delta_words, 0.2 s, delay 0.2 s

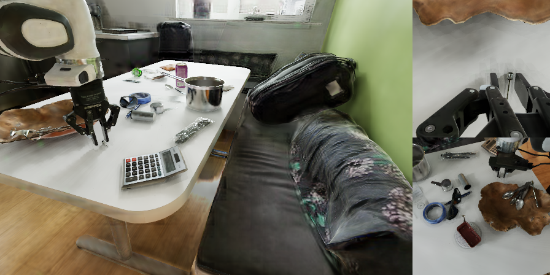R -286 299 485, 0 100 0, 71 0 70, 27. Camera 319, 2 50 86, 100 -4 0

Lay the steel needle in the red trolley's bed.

R right 3 down 7 away 6 tipaway 0 open 1
